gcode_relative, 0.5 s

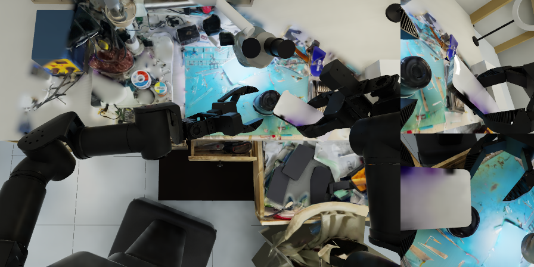R 560 -258 142, -14 39 -91, 96 -18 -23, 80. L 564 -135 111, 64 -69 -34, -76 -52 -38, 78. Camera 314 -31 849, 15 4 -99, 35 -94 2

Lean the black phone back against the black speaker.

T1 G91 G1 X0.0 Y0.0 Z0.0 A0.0 B0.0 C0.0 S39.0
T2 G91 G1 X-13.2 Y2.8 Z23.5 A11.1 B-21.5 C-16.6 S66.8
